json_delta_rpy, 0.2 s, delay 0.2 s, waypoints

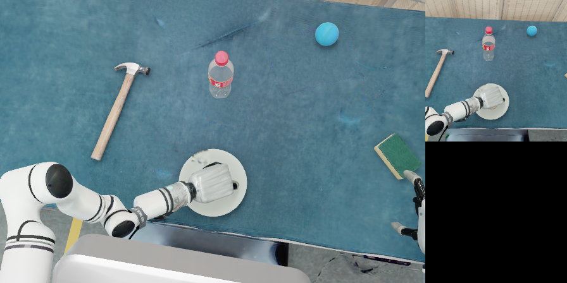R 316 -418 241, 37 58 -72, 86 7 50, 105, tips -42 64 139, -52 162 136, -39 79 76, -54 83 61, -64 75 55. L 311 -17 30, 4 0 -100, 33 -95 1, 74, tips -2 74 143, 12 139 150, 18 84 88, 28 75 78, 50 74 68. Camera 225 -26 1107, 18 2 -98, 13 -99 0

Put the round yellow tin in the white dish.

{"left": {"position": {"x": -1.5, "y": -0.4, "z": -2.5}, "rotation": {"roll": 0.3, "pitch": 0.1, "yaw": 0.7}, "grip": 0.27, "thumb": {"thumb_x": 0.0, "thumb_y": -0.1, "thumb_z": 0.1}, "index": {"index_x": 0.0, "index_y": -0.3, "index_z": 0.0}}}
